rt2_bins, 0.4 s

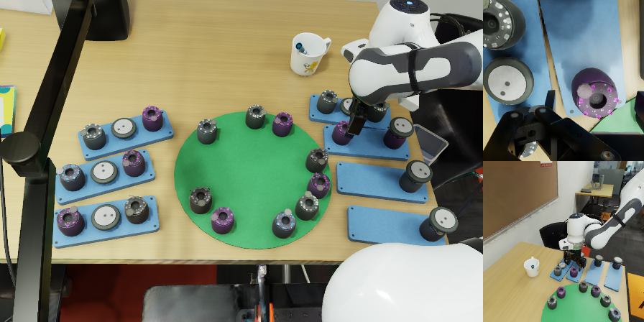R 607 -170 73, -2 1 -100, -95 31 3, 81. Camera -12 202 877, 53 -10 -84, -5 -100 9

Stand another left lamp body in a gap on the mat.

0 128 130 127 128 127 125 18
